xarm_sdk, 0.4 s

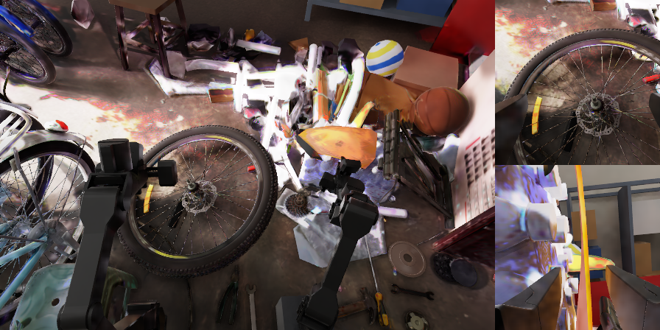R 521 -416 233, 99 -14 -4, 3 -7 100, 31. L 353 216 480, 77 0 -64, 0 -100 1, 85. Camera -82 -30 1107, 57 -3 -82, -4 -100 1
right.set_servo_cartesian([521.2, -416.3, 233.4, 92.1, -3.8, 81.9])
right.set_gripper_position(303)
left.set_servo_cartesian([352.6, 215.7, 480.5, 179.3, -50.2, 0.7])
left.set_gripper_position(844)

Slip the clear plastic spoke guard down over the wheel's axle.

right.set_servo_cartesian([505.1, -413.6, 235.3, 94.5, -3.9, 82.1])
right.set_gripper_position(300)
